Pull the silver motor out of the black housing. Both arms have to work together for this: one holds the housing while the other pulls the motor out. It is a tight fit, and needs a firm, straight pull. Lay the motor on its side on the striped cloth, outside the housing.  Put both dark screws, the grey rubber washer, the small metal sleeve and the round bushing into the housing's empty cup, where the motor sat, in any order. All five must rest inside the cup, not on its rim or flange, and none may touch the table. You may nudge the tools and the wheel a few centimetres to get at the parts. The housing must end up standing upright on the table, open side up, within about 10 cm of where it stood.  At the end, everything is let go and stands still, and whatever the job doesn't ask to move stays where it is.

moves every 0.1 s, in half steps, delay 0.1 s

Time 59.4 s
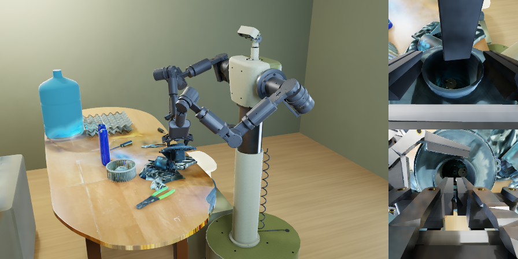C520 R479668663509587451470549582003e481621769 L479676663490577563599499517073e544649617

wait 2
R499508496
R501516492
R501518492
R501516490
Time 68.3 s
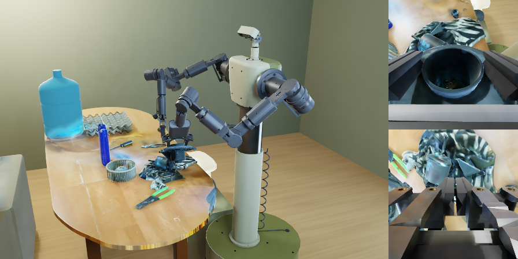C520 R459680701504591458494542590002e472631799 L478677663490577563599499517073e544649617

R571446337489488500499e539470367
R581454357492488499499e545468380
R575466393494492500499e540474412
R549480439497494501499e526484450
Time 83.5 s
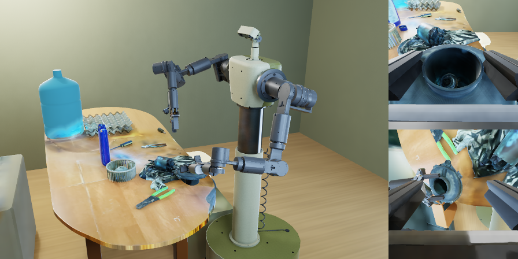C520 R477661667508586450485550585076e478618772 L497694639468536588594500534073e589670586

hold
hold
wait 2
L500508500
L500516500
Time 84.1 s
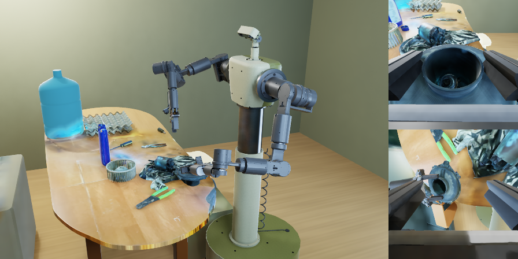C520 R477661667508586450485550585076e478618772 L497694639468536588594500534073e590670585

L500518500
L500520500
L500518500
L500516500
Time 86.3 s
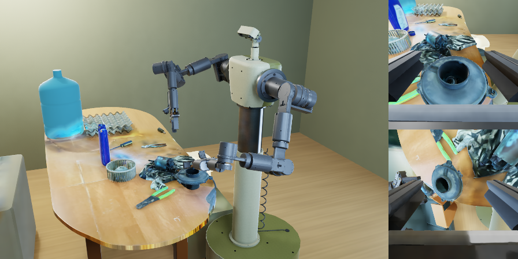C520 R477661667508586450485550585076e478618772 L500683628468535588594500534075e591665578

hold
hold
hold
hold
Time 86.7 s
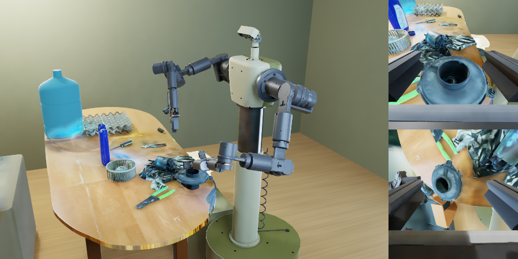C520 R477661667508586450485550585076e478618772 L500683628468535588594500534075e591665578

hold
hold
hold
hold
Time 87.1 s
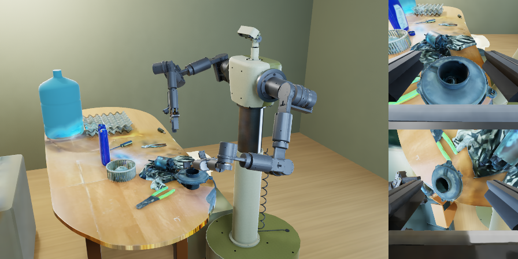C520 R477661667508586450485550585076e478618772 L500683628468535588594500534075e591665578

hold
hold
hold
hold
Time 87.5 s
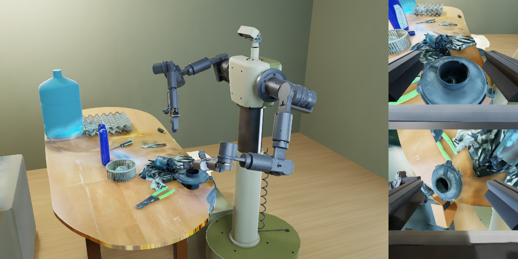C520 R477661667508586450485550585076e478618772 L500683628468535588594500534075e591665578

done
